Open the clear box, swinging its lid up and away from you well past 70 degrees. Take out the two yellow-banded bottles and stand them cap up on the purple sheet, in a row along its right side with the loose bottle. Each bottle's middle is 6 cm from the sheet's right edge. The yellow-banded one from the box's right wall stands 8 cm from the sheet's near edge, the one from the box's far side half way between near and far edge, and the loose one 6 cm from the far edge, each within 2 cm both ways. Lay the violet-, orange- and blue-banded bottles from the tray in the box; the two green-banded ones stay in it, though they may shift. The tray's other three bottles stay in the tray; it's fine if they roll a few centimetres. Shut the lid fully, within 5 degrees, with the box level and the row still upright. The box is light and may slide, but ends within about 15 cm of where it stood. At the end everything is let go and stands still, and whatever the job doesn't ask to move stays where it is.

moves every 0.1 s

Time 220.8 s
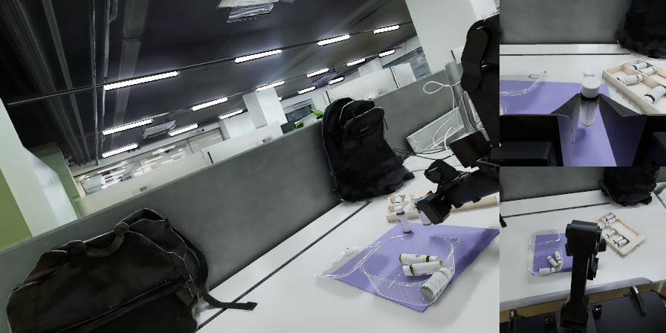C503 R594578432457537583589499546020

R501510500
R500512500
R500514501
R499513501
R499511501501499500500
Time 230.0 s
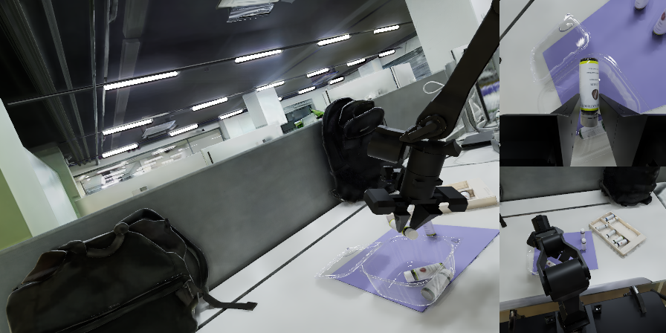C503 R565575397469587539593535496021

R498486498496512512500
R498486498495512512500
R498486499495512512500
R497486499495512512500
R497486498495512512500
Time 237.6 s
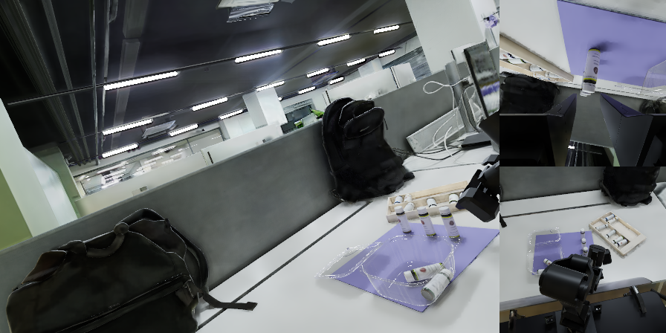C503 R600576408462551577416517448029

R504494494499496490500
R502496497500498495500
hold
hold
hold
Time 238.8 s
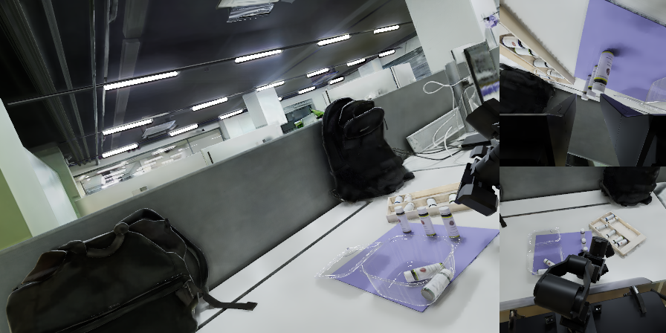C503 R603575413467559573425530442029

R508500525497493485500
R510500528497492484500
R511501530496491482500
R512501531496489481500
R512502531495487480500
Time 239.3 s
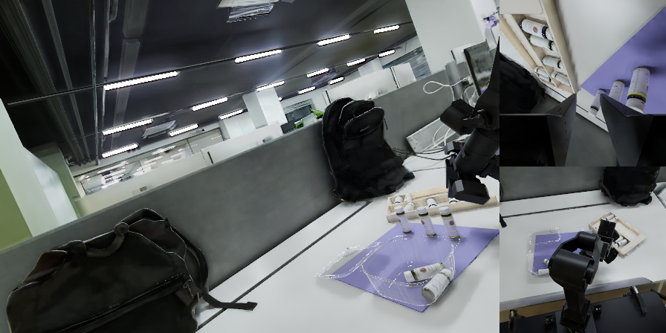C503 R609577427475573564447545428029

R514503531494486480500
R515504530492485480500
R516504529492483480500
R516504528492482480500
R516505527491481481500
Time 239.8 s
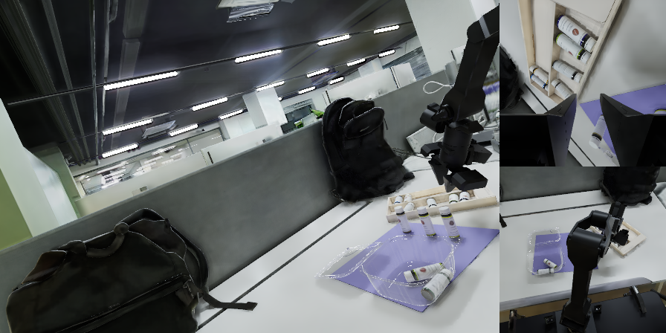C503 R618579440486587548487546412029

R516506524490480482500
R517506521489479483500
R517507518489479484500
R517507515488479485500
R516506512488479486500
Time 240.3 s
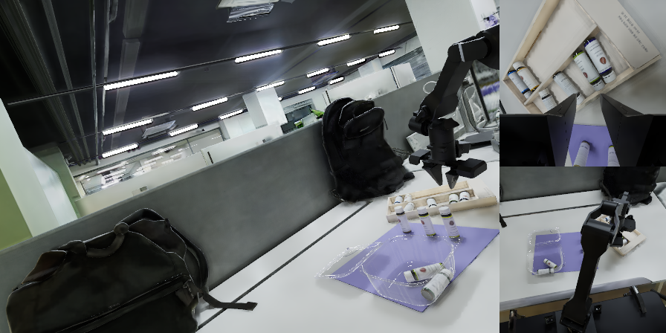C503 R628583448497596526530526408029

R515505510489479488500
R514506508489479490500
R513506505489480492500
R512505503490482493500
R511506502490484494500
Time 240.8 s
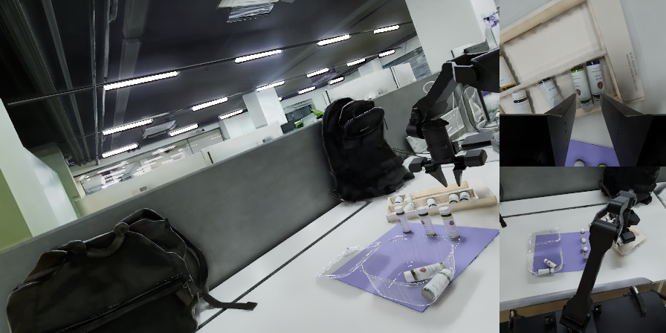C503 R636585451506599508562503421029

R509504501491486495500
R507503500493488496500
R506503499494490497500
R504503499495492498500
R502501500497495499500
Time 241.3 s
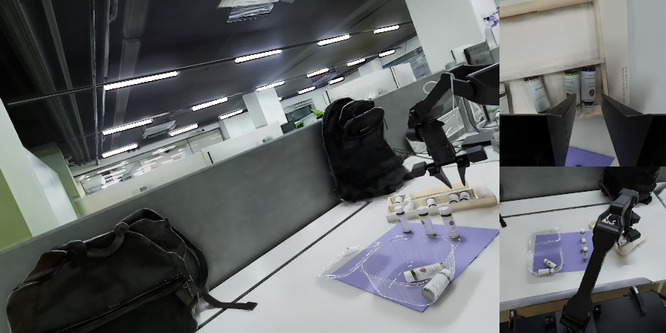C503 R639586451510599499575492434029

hold
hold
hold
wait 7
R501504499
R501507499
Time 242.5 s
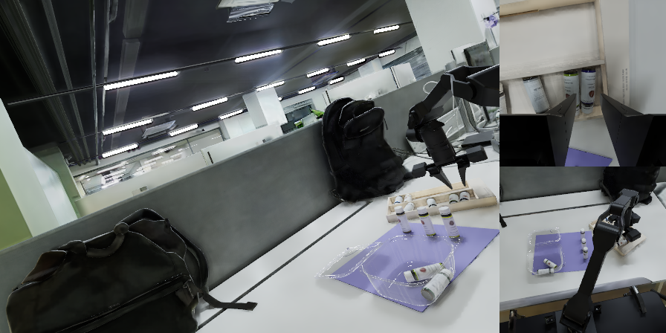C503 R640587451510599498576491435029

R502511498
R502512499
R503513499
R502513498500501500500
R502511499
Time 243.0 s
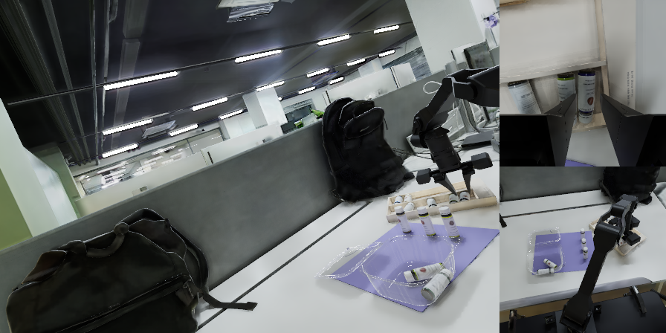C503 R641593450510599498575491435029

R501510499
R500507500
R501506500
R498503501
R495501503
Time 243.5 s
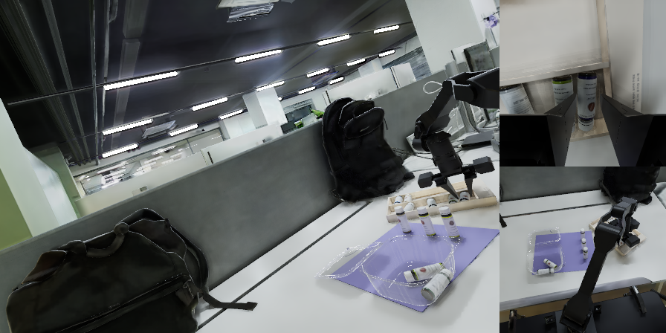C503 R641595451510599498575491435029

R495500505
R495500505
R498504502
R501507499
R505508497
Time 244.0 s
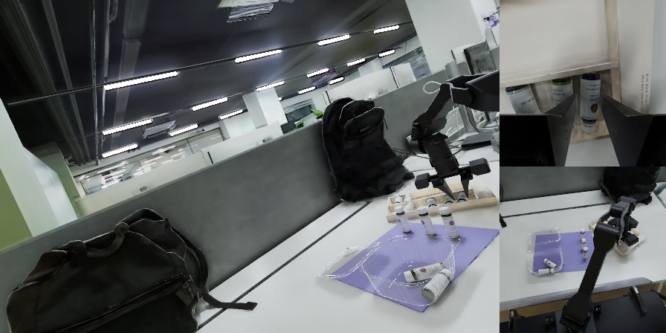C503 R640596452510599499575491434029

R506507495
R504506496499500500486
R501504498499500500486
R499501500500500500494
R500500500500500500495
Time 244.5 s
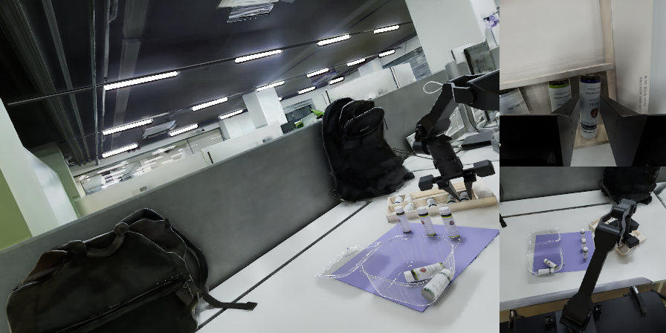C503 R641598451511599498575491434020

R500501499500500500495
R500500500500500500505
R500497499
R500493500
R500489500
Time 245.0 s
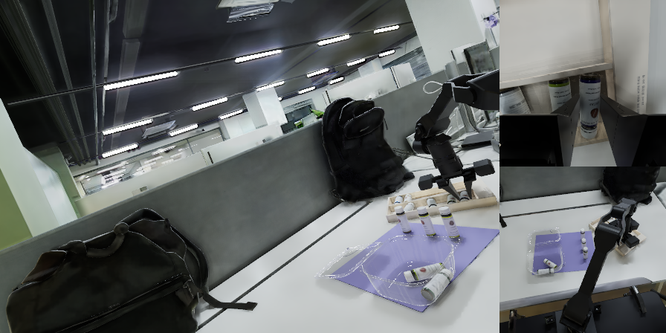C503 R641597451510599498575491434020

R500486500
R500485500
R500485500
R500485501
R500486500
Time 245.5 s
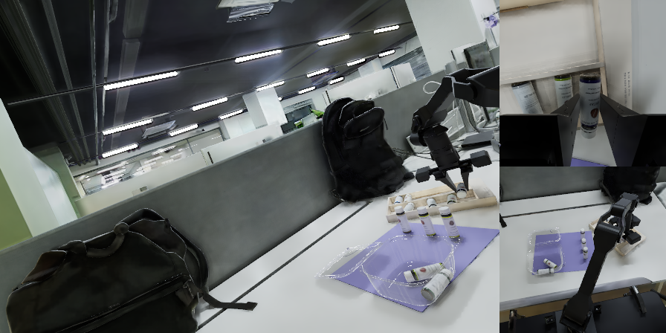C503 R641590451510599498575491434020

R500485500
R500485500
R500486500
R500485500
R500484500
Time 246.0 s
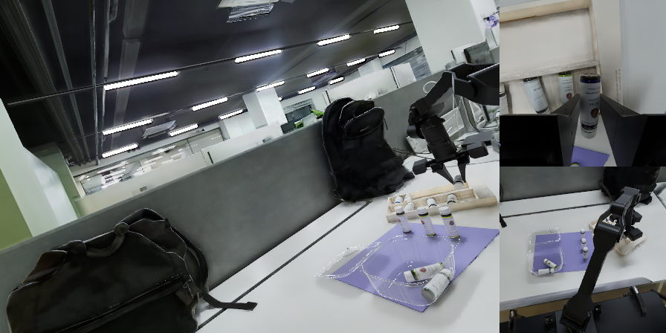C503 R641583451510599498575491434020

R500485500
R500486500
R500486500
R500488500
R500489500
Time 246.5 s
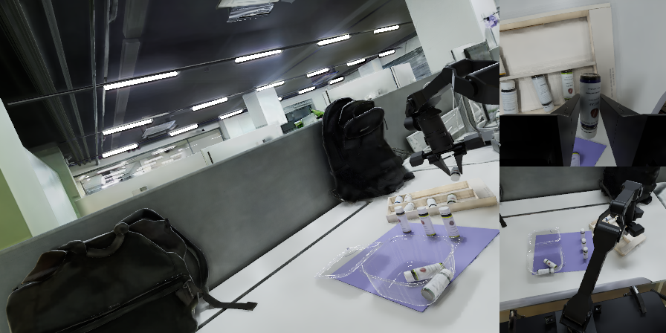C503 R641577451510599498575491434020

R500494500
R500498500
hold
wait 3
R494499500500497500500
R477499499500490501500
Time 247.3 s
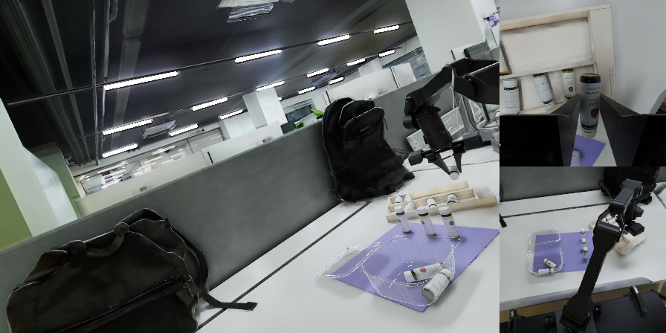C503 R639576451511599498577491436020

R453499498500480501500
R432499493499471501500
R415499485499463502500
R404501473499456502500
R399502460499452502500
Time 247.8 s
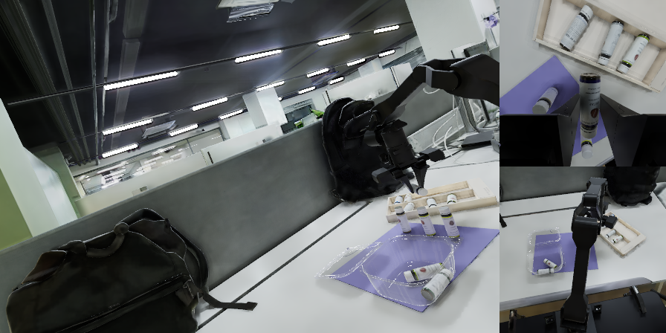C503 R602575445507600502599493491020

R399502447500449502500
R407503435500448502500
R417505426500448502500
R431506421500450501500
R445506422500453501500
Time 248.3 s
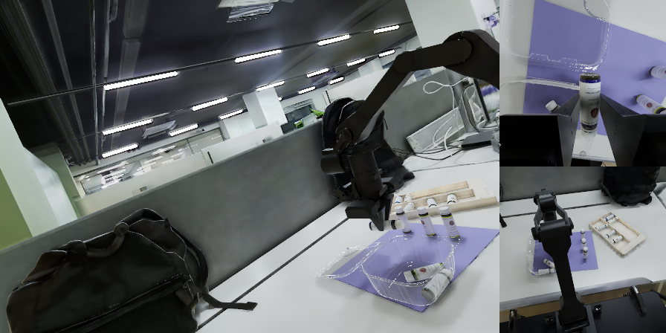C503 R560577413500600505570497571020

R460506428500459501500
R473505439500466502500
R483504453500475502500
R491502472500485501500
R497501489500494500500
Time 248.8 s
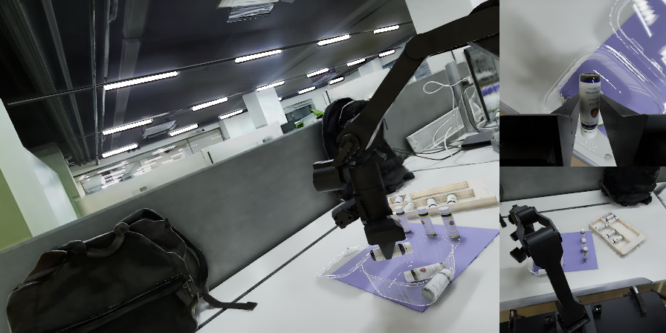C503 R548579391495600503531498595020

hold
hold
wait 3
R500504501
R500507500
R500511500
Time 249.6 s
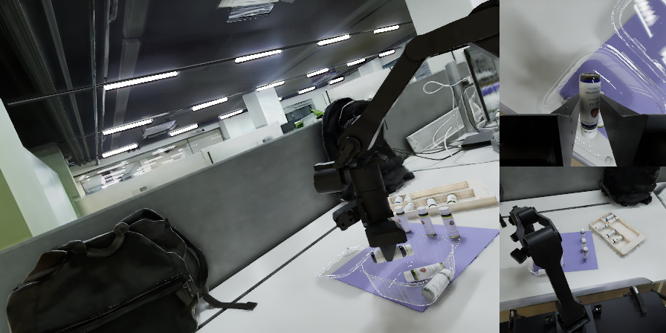C503 R548581391495600503531498595020

R500513500
R500514500
R500513500
R500513500500501500500
R500514500
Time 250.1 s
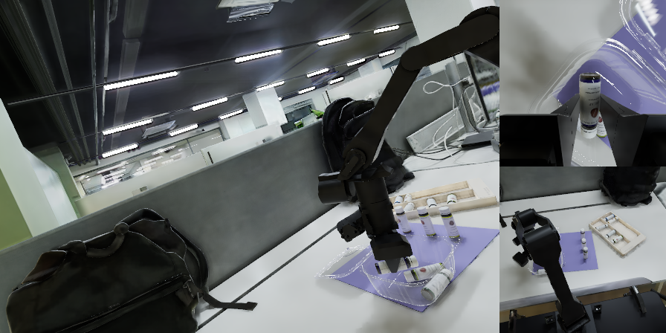C503 R548587390495600503531498595020

R500514500
R500514500
R500513500
R500512500
R500511500
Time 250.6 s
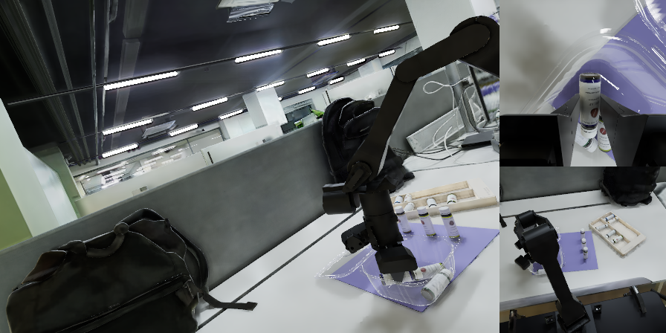C503 R548593390495600503531498595020

R500509500
R500507500
R500506500
R500504500500501500514
R501502500500501500513
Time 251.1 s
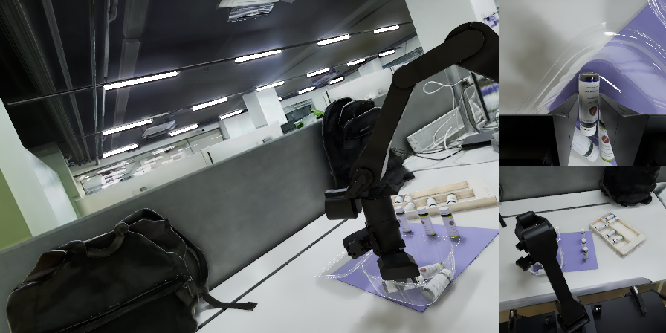C503 R548596391495600503531498595030

R500500500500500500508
hold
hold
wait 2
R500497500
R500493500
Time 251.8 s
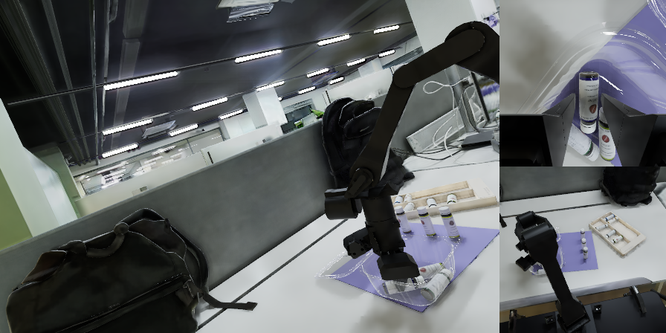C503 R548596390495600503532498595032

R501489500
R500487500
R501487500500503500500
R501487500499506500500
R500486500499511501500
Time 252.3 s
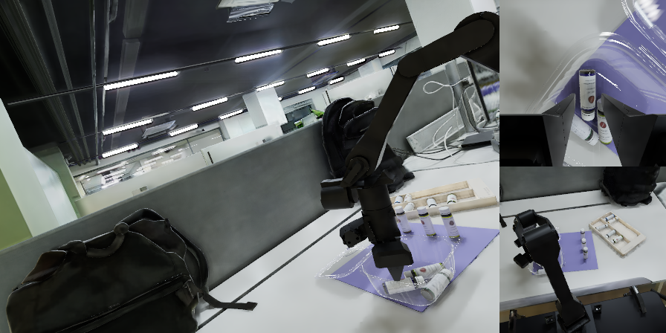C503 R548589390495600503537499593032

R500486499499514501500
R500486500499516501500
R500487500498516500500
R500487500498516501500
R500487499498516501500
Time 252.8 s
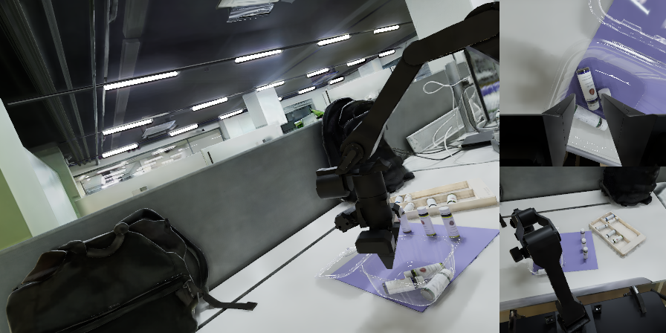C503 R549583390495600502560501580032

R501487500498516501500
R500486500498516501500
R500488500499513500500
R500490500499511500500
R500495499499506500500
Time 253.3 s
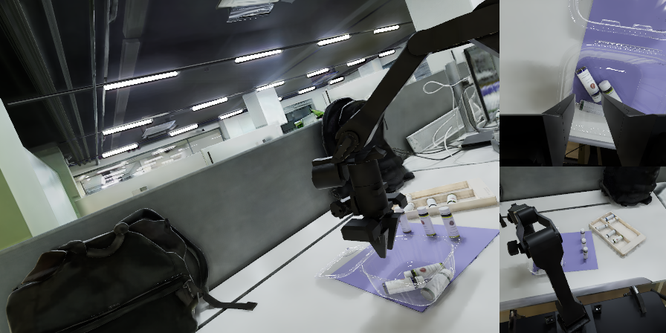C503 R549577389495600501577503564032

hold
hold
hold
R500500508501502501500
R500501531504509501500
R503502562508518502500
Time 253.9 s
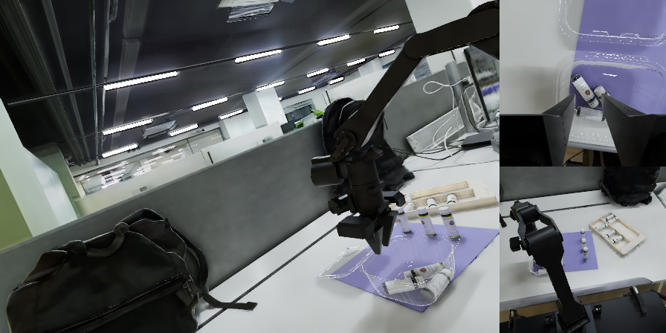C503 R549577397494600505582502557032

R511503590511527503500
R526505611514534503500
R545506623516538503500
R567508627517541503500
R586509621517542502500
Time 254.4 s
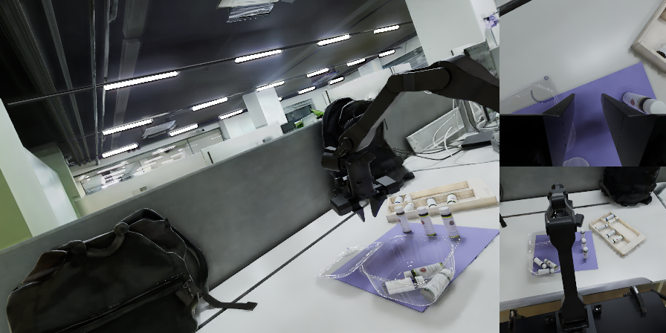C503 R571581452502594533600499498032

R600509606517541501500
R606509585516537501500
R598509563514531501500
R579508542511524500500
R549504523507515499500
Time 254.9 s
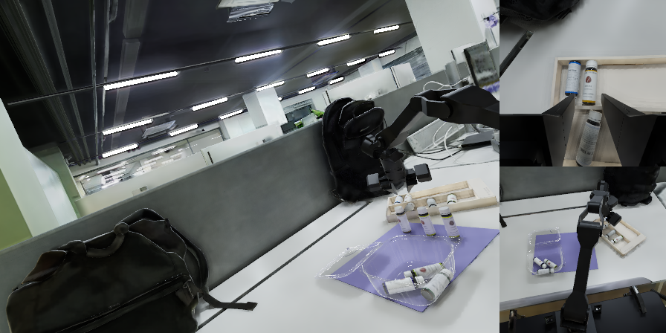C503 R616586485524585547584505447032

R518502509502506500500
R502501502
hold
hold
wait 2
R500504500
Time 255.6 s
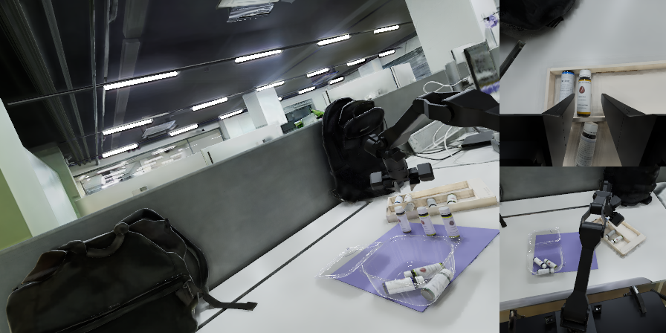C503 R619587486526584547583506444032

R499508500
R497510500
R497512500
R496512501499500500500
R497512502
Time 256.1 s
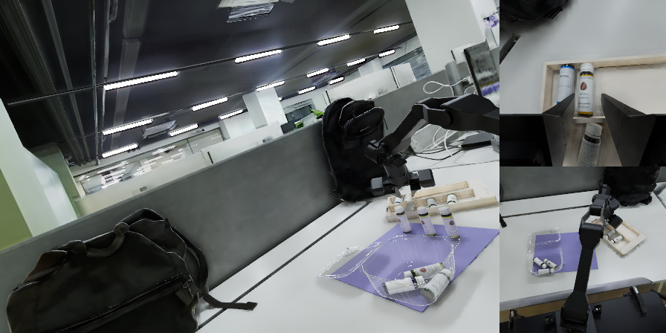C503 R618592486526585547583506444032

R500509503
R502507504
R502504504
R501503503
R502502500
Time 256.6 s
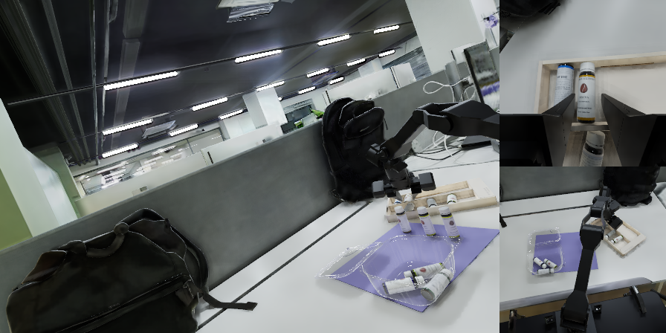C503 R618595487526585546583506444032

R505501498
R504503499
R503505502
R501504503
R501504504
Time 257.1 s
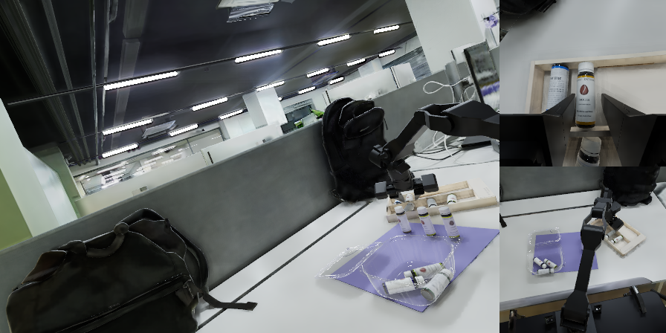C503 R620597488526585546583506444032

R500502503500500500482
R499500501500500500482
R499500500499500501493
R500500500499500500495
R500499500500500500495
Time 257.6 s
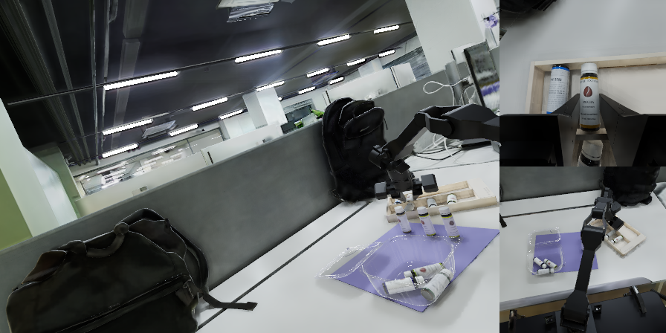C503 R620597488525585546583505444020

R500500499500500500495
R500497500501500500505
R500494500
R500490500
R499487500
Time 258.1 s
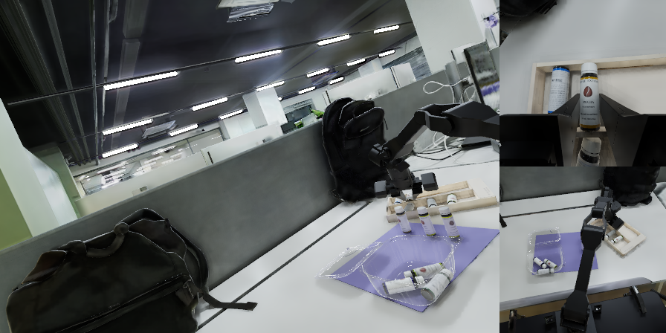C503 R620595488526585546583506444020

R498487498
R498488495
R497490493500499500500
R497490493
R496492494
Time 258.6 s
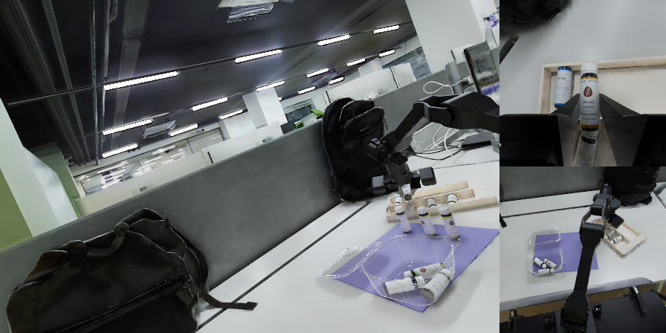C503 R619590485525585546583506445020

R497493495500499500500
R498496497
R500498499
hold
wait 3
R496498498500499500500
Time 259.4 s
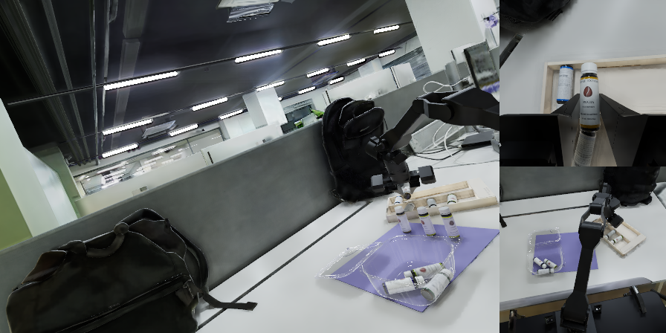C503 R618589484525585546583506445020

R487495494499495500500
R475493487498491499500
R464490479496486497500
R455488470495482496500
R449486461495479496500
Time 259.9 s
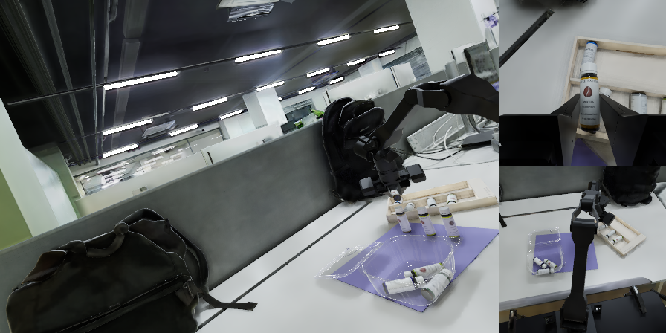C503 R602583475517587546594500465020

R446486452494477496500
R446487444494474495500
R448488436494472495500
R454491430495472494500
R461493426495472494500
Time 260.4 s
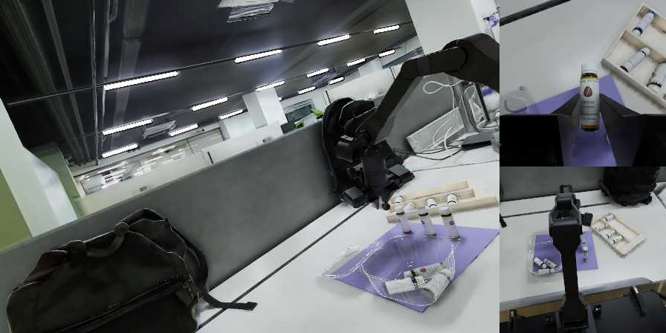C503 R577576447504590543599491511020

R469495425495472494500
R477498427495473495500
R484502430496475495500
R491504436497477495500
R495505444498480496500
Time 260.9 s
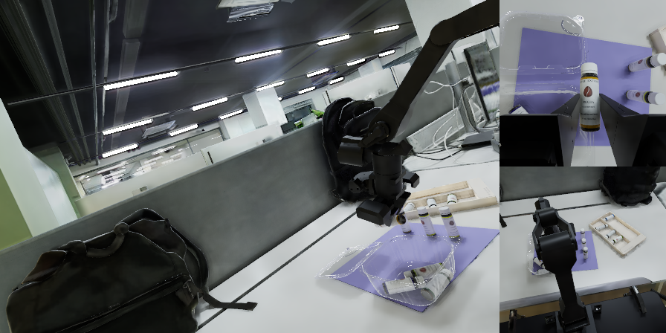C503 R567575414494593536584485553020

R499505455498483497500
R501505467498488498500
R501503481499493498500
R500501492
hold
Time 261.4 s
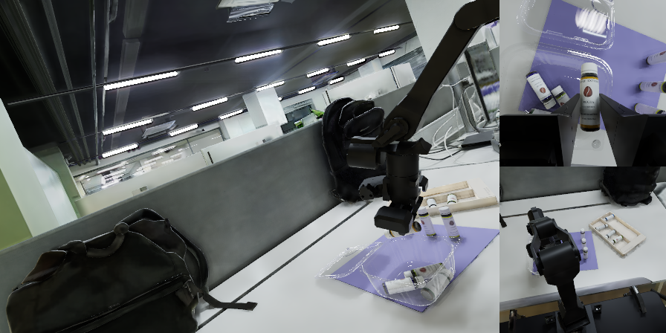C503 R566576402491594533574484565020

hold
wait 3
R501504500
R501507500
R500510501
R500513501
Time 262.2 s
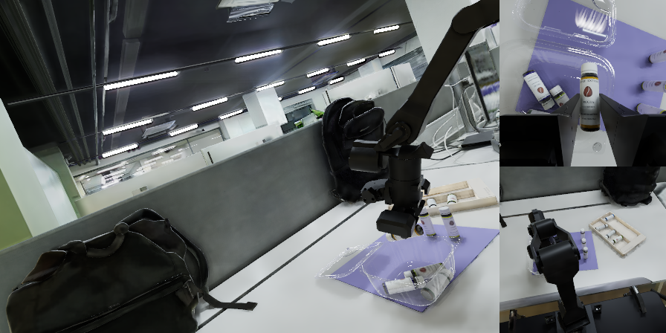C503 R567578402491594533574484565020

R500514500
R500514500
R500513501
R500514500
R500514500
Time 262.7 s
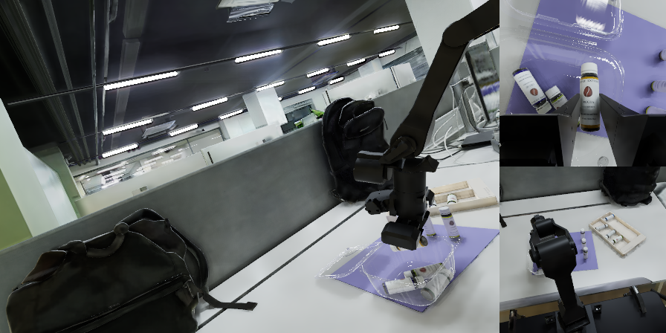C503 R567585402491594533575484565020

R499514500
R500513500
R500512500
R500511500
R500509500
